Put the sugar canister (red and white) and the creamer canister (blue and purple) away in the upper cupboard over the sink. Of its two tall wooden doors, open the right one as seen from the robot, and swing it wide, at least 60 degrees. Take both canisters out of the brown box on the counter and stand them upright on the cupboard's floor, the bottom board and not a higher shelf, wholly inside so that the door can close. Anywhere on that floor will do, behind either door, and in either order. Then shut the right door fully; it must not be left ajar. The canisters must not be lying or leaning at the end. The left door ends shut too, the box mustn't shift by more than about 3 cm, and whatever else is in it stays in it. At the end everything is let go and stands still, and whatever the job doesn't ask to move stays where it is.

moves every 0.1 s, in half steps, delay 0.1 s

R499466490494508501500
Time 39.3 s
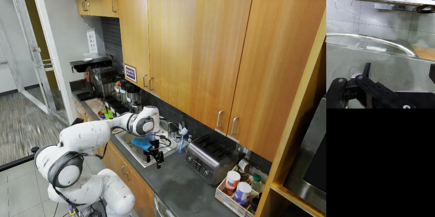C528 R488697447503597478434519572087e406621374

R499432480487518504500
R498392467481528506500
R503362464477536507500
R507348463473540507500
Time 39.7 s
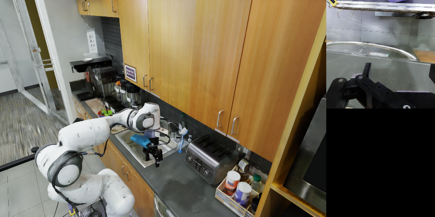C528 R486690444499596473439521576087e406620376

R507346463471540508500
R509346465471540508500
R509348465469540508500
R508348467469540508500
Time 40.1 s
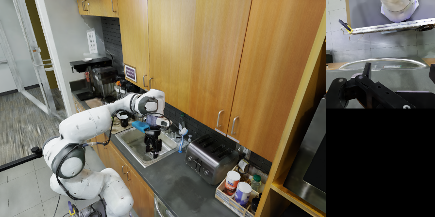C528 R485668437488592463453527584087e409617383

R508348467469540508500
R508346467471542508500
R508346467471542508500
R508362473473536507500
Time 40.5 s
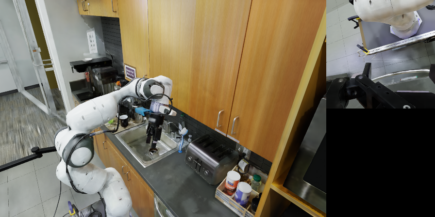C528 R484648431476586455468537587087e416612391

R509378479477530505500
R509418489483520504500
R508450497488512500500
R506474499492506499500
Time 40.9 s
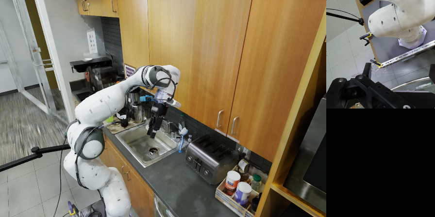C528 R485632427466580451479544587087e425609398

R502484498492504497500
R498486498494504497500
R499486496494504497500
R500490498
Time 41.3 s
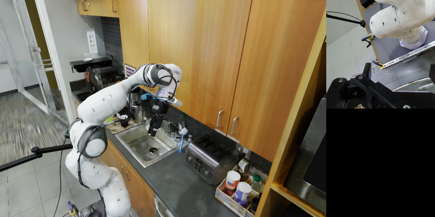C528 R485631427466580450480545587087e426609399

R502494498
hold
hold
hold
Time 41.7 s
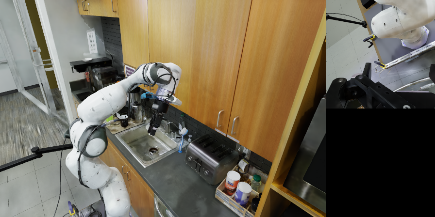C528 R485630427466579450482547586087e426609399

hold
hold
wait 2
R474490511508498499500
R451482520515500496500
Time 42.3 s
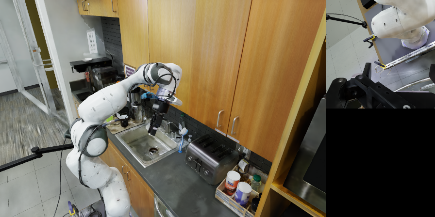C528 R485630427465579450482547586087e426609399

R425476533521498495500
R408474543527500491500
R400474544532500490500
R421484532525500491500
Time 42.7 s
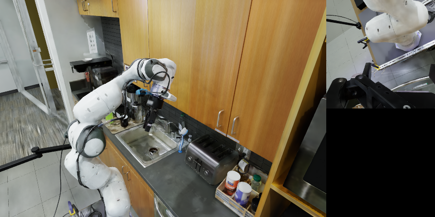C528 R477626432467583455482541589087e424609398

R425486535523500491500
R424490543525500491500
R419490554527500491500
R438494545523500493500
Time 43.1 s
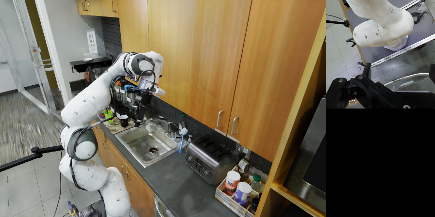C528 R467622437471589464483533593087e417611396

R439494551524500489500
R440496559526500487500
R434496572528500485500
R448498558524500489500
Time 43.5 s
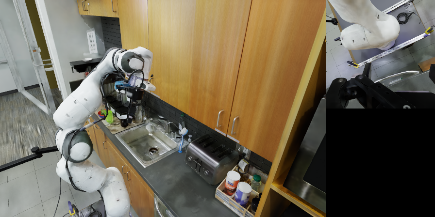C528 R457620445477593472483524596087e412613395

R450498562524500487493
R451498570526500485493
R447498582528500483493
R457498565524500487500
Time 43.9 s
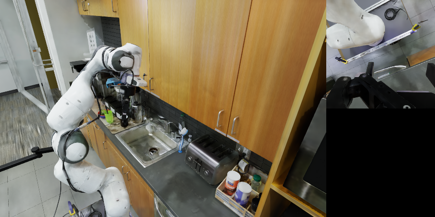C528 R451619453482596479483518597080e408615395

R459498567522498485500
R460498576524498483500
R456498589527498481500
R465500570522500487500
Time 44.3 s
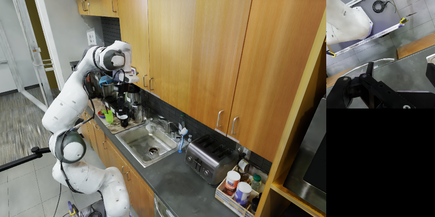C528 R445619463491599487482511598080e405616396

R467500572522500485493
R470500581522498485493
R470500595524496483493
R475500573520498486500
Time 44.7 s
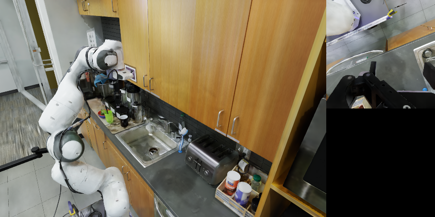C528 R441619476500600495480505598072e403618397

R476500576520498484500
R480498580522496485500
R480498594525494481500
R483498572520496486500
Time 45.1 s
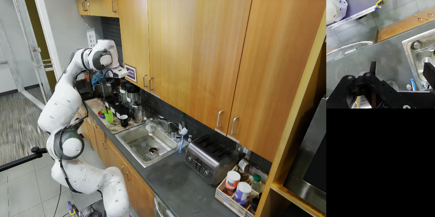C528 R438619487509600503477500597072e401618399

R484500575518496486493
R488498581518494484493
R490498595520492482493
R490498575516494486500
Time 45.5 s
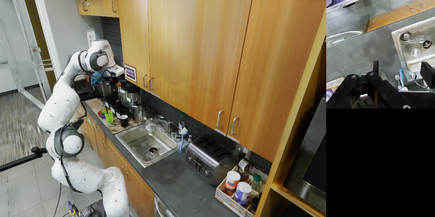C528 R437619497516598508473496596065e400619401

R496498578516494486500
R502496583516492486500
R506494596516490482500
R505494573512490487500
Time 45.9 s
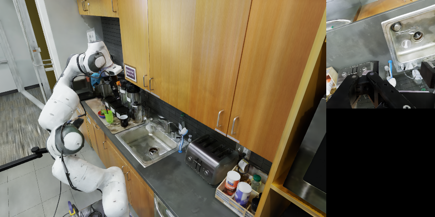C528 R436620509523596515469493595065e399620405

R510494576512488485493
R518492581512486485493
R522490594512482481493
R519492573510486485500
